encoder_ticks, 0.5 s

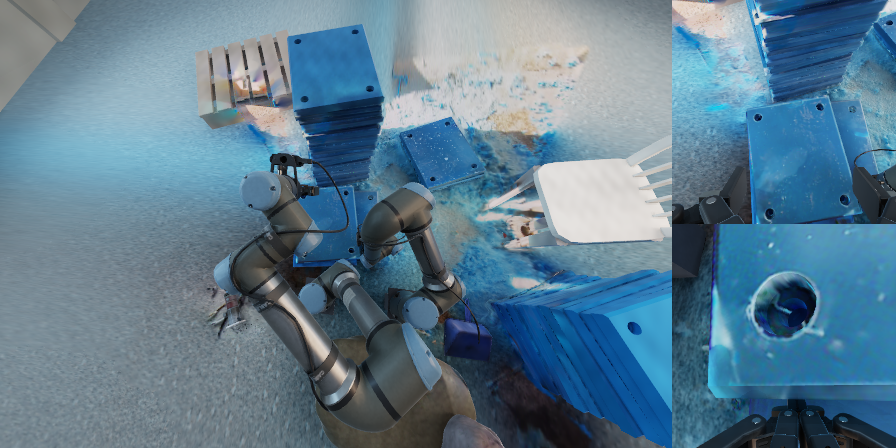R joints -49 -143 -136 2 115 -57, 277 5 84, -35 28 -89, 94 15 -32, 1. L joints -45 -53 -109 -86 72 40, 370 272 727, 49 3 -87, 2 -100 -2, 88. Camera 75 74 1317, 29 9 -95, 12 -99 -6
1490,426,500,2067,3361,1399,1,1534,1446,803,1075,2872,2507,88

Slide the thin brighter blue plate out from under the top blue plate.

1505,429,499,2073,3371,1423,0,1534,1446,803,1075,2872,2507,88
